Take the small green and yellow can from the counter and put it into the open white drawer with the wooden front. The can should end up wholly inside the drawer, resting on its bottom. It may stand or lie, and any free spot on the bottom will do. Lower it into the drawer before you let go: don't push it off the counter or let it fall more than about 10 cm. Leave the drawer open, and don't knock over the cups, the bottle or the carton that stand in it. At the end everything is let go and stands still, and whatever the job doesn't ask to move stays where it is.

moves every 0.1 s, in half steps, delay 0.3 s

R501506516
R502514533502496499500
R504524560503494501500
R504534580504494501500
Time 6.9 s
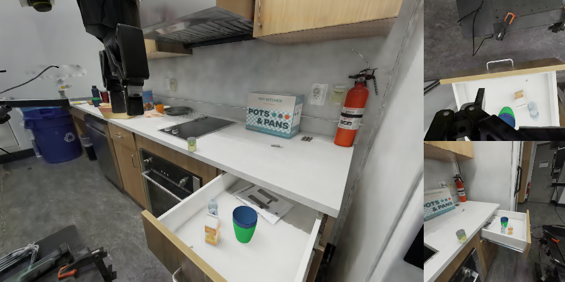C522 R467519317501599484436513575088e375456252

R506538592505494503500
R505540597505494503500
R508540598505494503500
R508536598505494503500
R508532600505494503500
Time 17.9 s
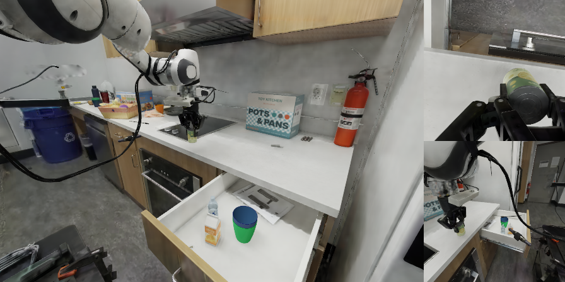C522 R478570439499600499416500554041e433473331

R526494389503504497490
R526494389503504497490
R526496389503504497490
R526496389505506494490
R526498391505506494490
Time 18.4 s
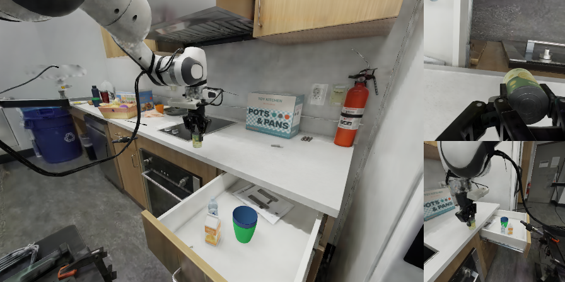C522 R485570423498600498418499557041e433467323

R525498392505504494490
R525496392505504496490
R525496392505504496490
R525496394505504496490
R526496395505504494490
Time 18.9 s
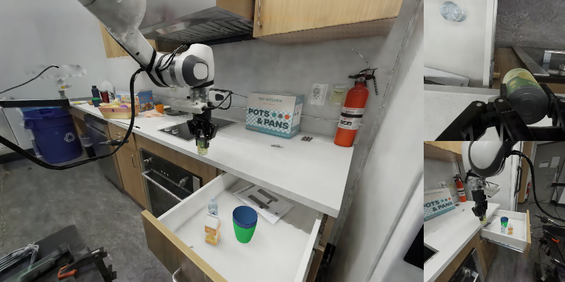C522 R492570405498600498420500559041e431460313

R524498396505504494490
R524498398505504494490
R524500398505504496490
R524502398505504496490
R527504399505504496490
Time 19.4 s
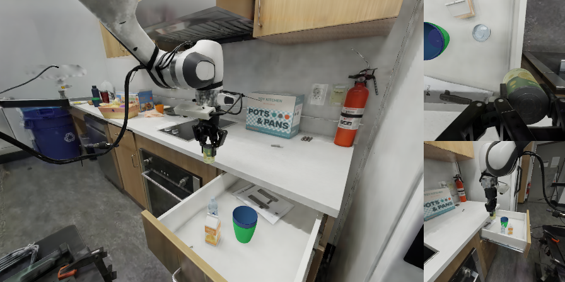C522 R499570387498600498422500562041e429455305

R525506400505504494490
R526508402505504494490
R524510404505504494490
R524514404505504494490
R525516406505504494490
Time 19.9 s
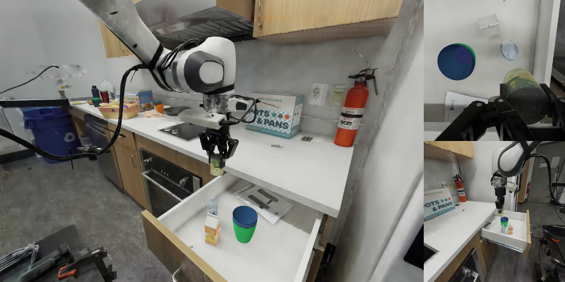C522 R506572369498600498424500565041e428453299

R525520406505504494490
R524524409505504494490
R524528411505504494490
R523532413505504494490
R522540417505504494490
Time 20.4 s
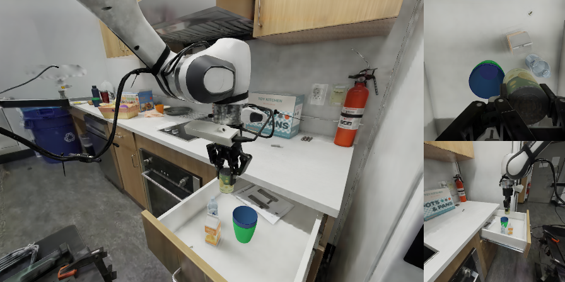C522 R512576352498600498426500567041e428452295

R523546421505504494490
R523556428505504494490
R525566431503504495490
R523576438
R520584445
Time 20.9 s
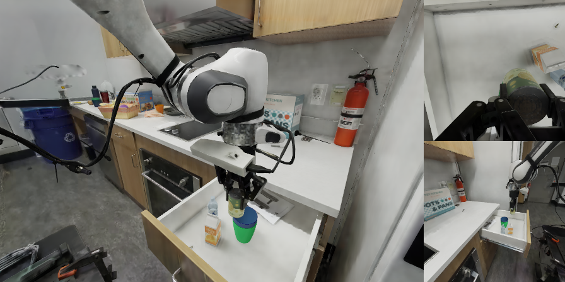C522 R517583336498600499428500570041e430452293

R518590457
R516594464
R515598474
R511596482
R509572489
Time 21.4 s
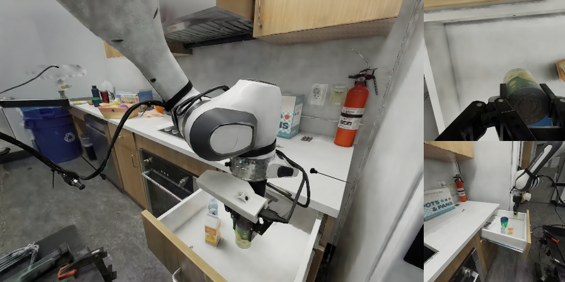C522 R520597326498600499430499571041e438456295

R509564495
R508552500
R511546503503500495490
R511538503
R511534503
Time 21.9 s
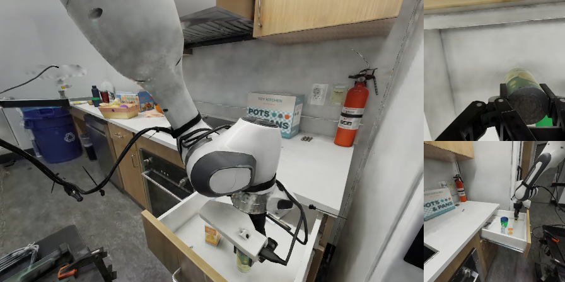C522 R520612324498600498430500571041e446462298

R513530502503498495490
R511526503503498495490
R511522503503498495490
R511520503503498495490
R511520503503498495490
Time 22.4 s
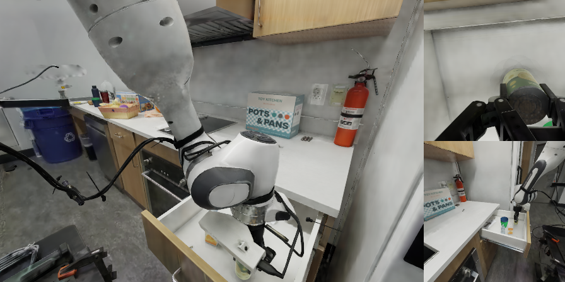C522 R520618324497600499430499571041e450465300

R511518501503500495490
R509516501503500495490
R509512501503498495490
R509506503503498495490
R509504503502498493490
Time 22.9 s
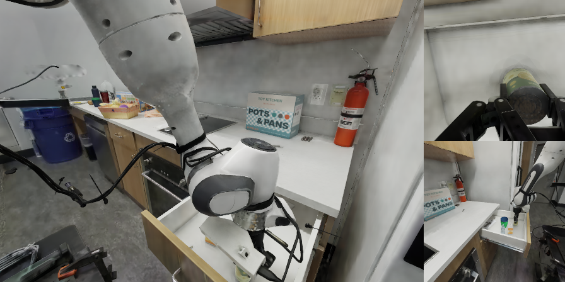C522 R520621324497600499430499571041e453467301

R509502501502498493490
R509502501503498495490
R506502500
R504502501
hold
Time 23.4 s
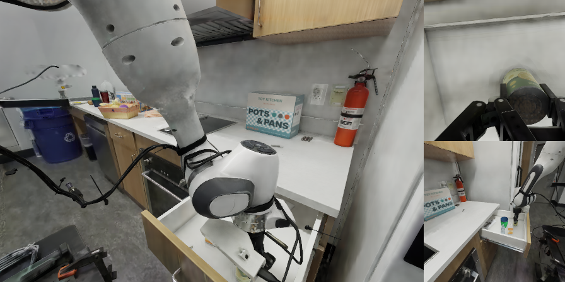C522 R521622324498600499430499571041e453468301

hold
hold
hold
R497498497
R497498497
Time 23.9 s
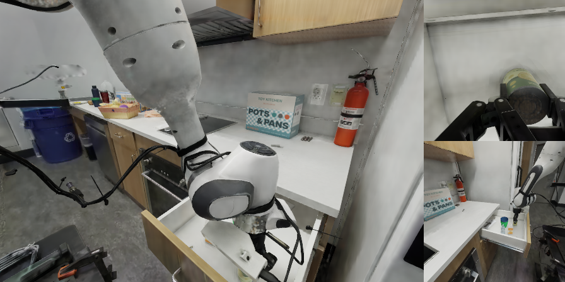C522 R522622324500600500429500570041e454468301

R497498497
R497498497
R496498499
R496498499
R496498499
R496498499
R497498499
R497498499
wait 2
R500498500500500500540
R500498500500500500540
R500498500500500500540
R503498501499500498538
R504496501499500498529
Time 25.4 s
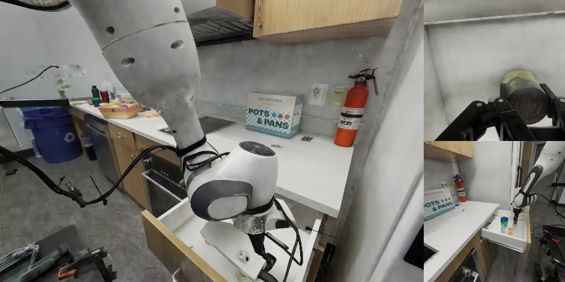C522 R521622324499600500429499570050e454468301

R504496501499500498519
R504498501499500498509
hold
hold
hold
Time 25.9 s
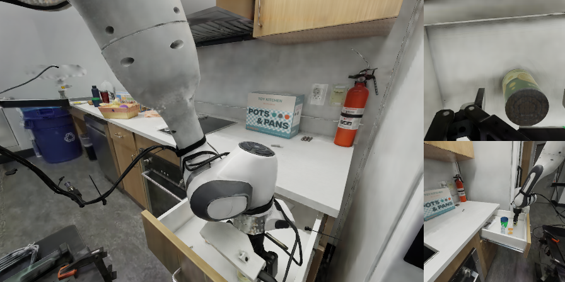C522 R521622324500600500429499570088e453468301

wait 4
R500482500
R500462500
R498426501
R495396497
R488374495
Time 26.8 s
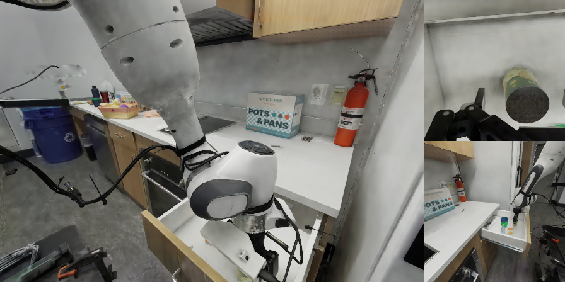C522 R522621324501600500429500570088e451466300

R486362494
R483368493
R481380493497502505500
R481404491497502505500
R482424491497502505500
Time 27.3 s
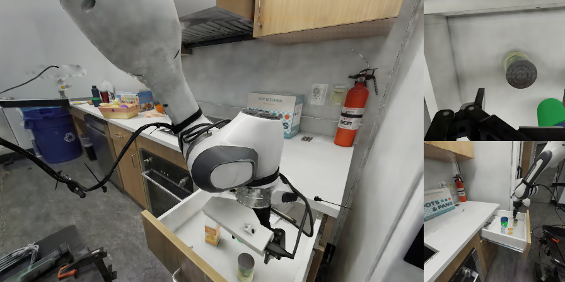C522 R524601325502600501429501570088e442458296

R485454492497502505500
R487476492497502503500
R489492493495502504500
R491498492495502504500
R494498494495502504500
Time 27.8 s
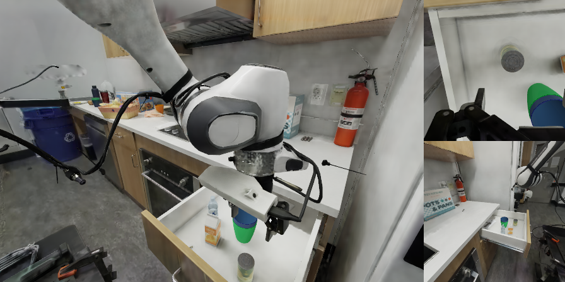C522 R523587325502600502429500570088e433453291

R496498493
R496496495
R499496498
R503496501
R504496501
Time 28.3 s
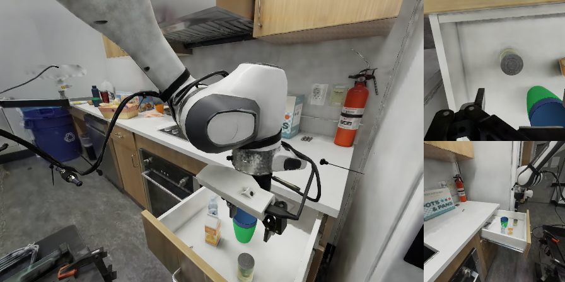C522 R521588324500600500429500571088e432452291

R505498503
R504498501
hold
hold
hold
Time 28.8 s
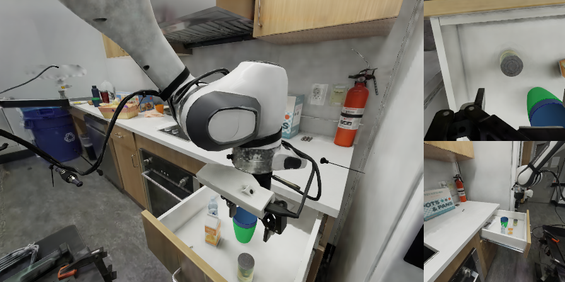C522 R521587324500600500429500571088e432452290

hold
hold
hold
hold
hold
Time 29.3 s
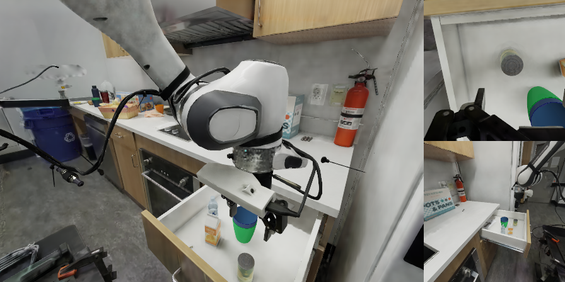C522 R522587324500600500429500571088e432452290

hold
hold
hold
hold
hold
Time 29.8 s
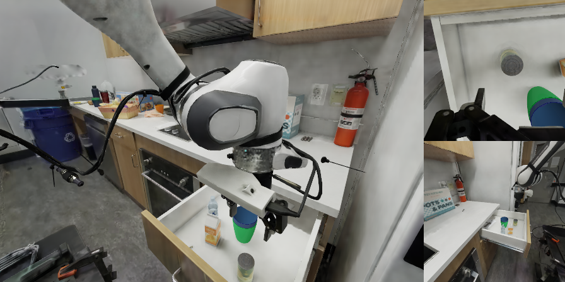C522 R522587324500600500429500571088e432452290

hold
hold
hold
hold
hold
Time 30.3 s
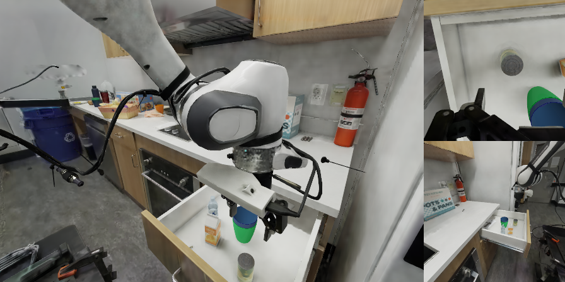C522 R522587324500600500429500571088e432452290

done
